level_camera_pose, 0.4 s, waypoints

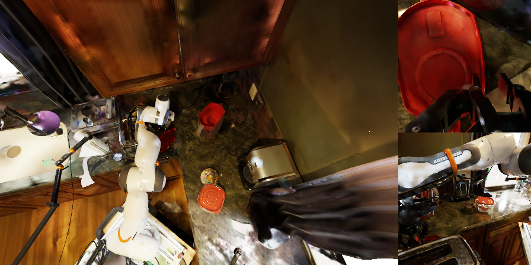R -295 1258 583, -23 96 -17, -66 -3 75, 27. Camera 1324, 0 91 41, 100 0 0
R426815396477596483434497575027

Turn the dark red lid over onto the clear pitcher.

R428822398478596482437500578026
